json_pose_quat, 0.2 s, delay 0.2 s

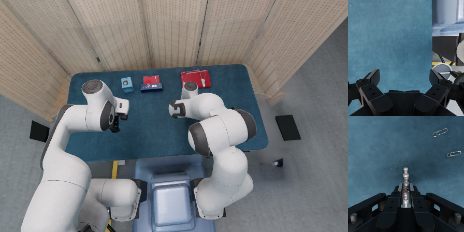R 506 -129 51, 0 0 -100, -98 19 0, 10. L 334 242 312, -1 -1 -100, -100 3 1, 85. Camera 5 -21 1149, 39 -2 -92, -2 -100 2
{"right": {"position": [0.506, -0.129, 0.051], "rotation": [0.001, -0.635, 0.773, -0.002], "gripper": 0.010}, "left": {"position": [0.334, 0.242, 0.312], "rotation": [0.005, 0.697, -0.717, 0.001], "gripper": 0.085}}

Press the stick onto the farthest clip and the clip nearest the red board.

{"right": {"position": [0.508, -0.130, 0.048], "rotation": [0.000, -0.634, 0.773, -0.002], "gripper": 0.000}}
